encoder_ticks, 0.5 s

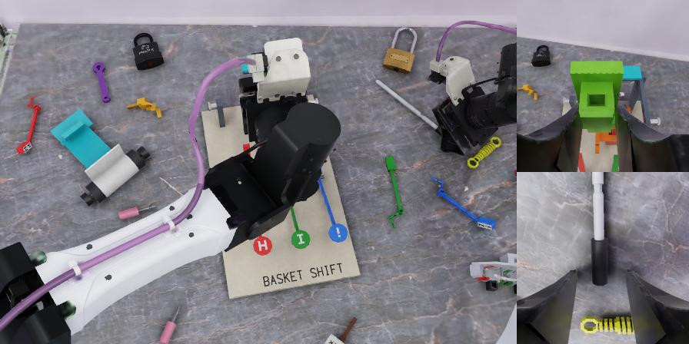R joints -11 129 96 -39 -22 -50, 478 -354 17, 35 33 -88, 68 -74 0, 47. L joints -53 106 85 5 -62 -15, 413 4 277, 97 18 -14, 18 -98 1, 28. Camera 5 6 868, 42 1 -91, 0 -100 -1
1921,3519,3138,1608,1795,1479,47,1445,3255,3014,2104,1340,1878,28

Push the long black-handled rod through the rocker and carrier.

1921,3511,3150,1587,1791,1479,0,1445,3255,3014,2104,1340,1878,0
